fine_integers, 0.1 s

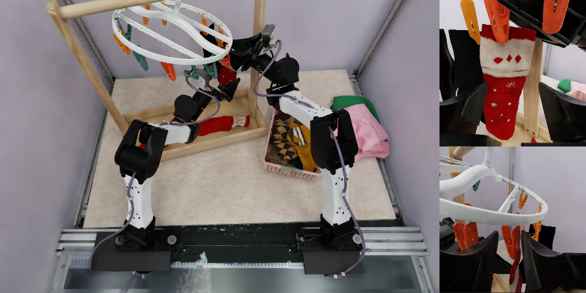R 506 21 383, 35 80 48, 90 -42 5, 38. L 500 23 272, 67 -62 40, -68 -74 0, 86. Camera -158 16 955, 48 4 -88, 0 -100 -4
50645,2074,38345,-10329,-7159,-18122,3768,49982,2254,27204,13494,-5247,20645,8607

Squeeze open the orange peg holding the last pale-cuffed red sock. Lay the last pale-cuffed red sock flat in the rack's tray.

50644,2074,38345,-10329,-7159,-18122,3672,50756,2872,27291,13502,-5137,20679,8674
